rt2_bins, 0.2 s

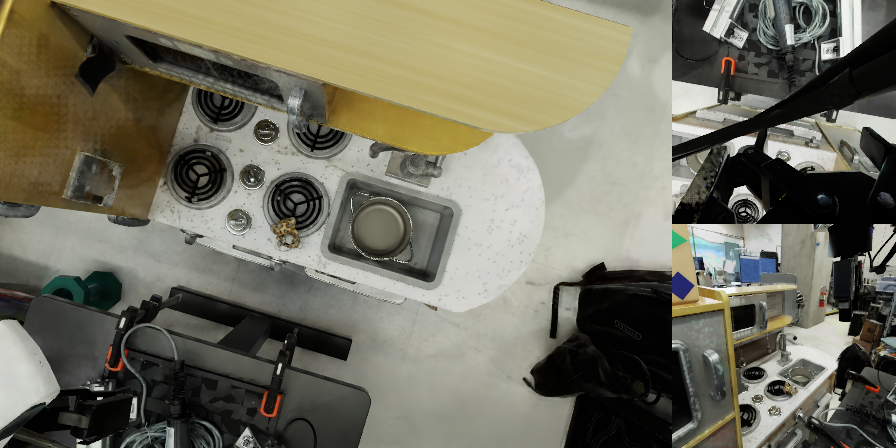R 336 64 416, -16 -9 -98, -22 97 -5, 84. Camera 575 -135 887, 4 1 -100, 32 -95 0

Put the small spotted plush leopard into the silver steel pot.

0 153 111 100 134 118 143 1
